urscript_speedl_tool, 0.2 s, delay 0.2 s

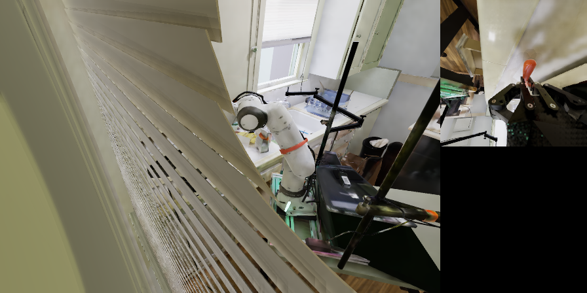R -118 907 1003, 36 75 56, -83 -2 56, 15. Camera 938, 0 56 83, 100 0 0

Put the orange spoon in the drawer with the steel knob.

speedl(in_tool([0.005, 0.000, 0.004, -0.01, -0.01, 0.03]), a=5)
rq_move(254)
